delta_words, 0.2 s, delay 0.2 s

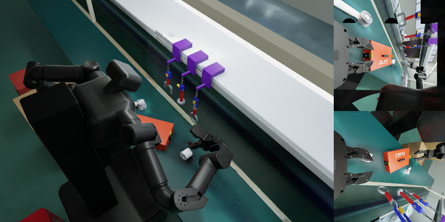R 136 1141 773, -38 74 55, 59 -26 76, 45. L -271 1180 968, 86 42 -28, -31 0 -95, 45. Camera 1292, 0 76 65, 100 1 0

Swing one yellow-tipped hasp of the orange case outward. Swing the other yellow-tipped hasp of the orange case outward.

R left 41 down 21 away 41 tipnear 1 ccw 11 tipleft 14 close 1 L right 0 tipaway 0 close 1
